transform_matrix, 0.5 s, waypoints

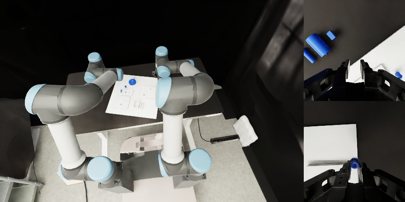R 639 -114 97, 4 1 -100, -27 -96 -2, 14. L 618 300 94, 0 0 -100, 61 -79 0, 22. Camera -170 -14 1076, 53 -2 -85, -7 -100 -2
right matrix: 0.963 -0.266 0.038 0.639 -0.267 -0.964 0.008 -0.114 0.034 -0.017 -0.999 0.097; gripper: 0.014
left matrix: 0.793 0.609 -0.003 0.618 0.609 -0.793 -0.001 0.300 -0.003 -0.001 -1.000 0.094; gripper: 0.022

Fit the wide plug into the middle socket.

right matrix: 0.946 -0.315 0.077 0.716 -0.317 -0.948 0.019 0.055 0.067 -0.043 -0.997 0.109; gripper: 0.000
left matrix: 0.218 0.976 0.000 0.624 0.976 -0.218 -0.001 0.382 -0.001 0.000 -1.000 0.076
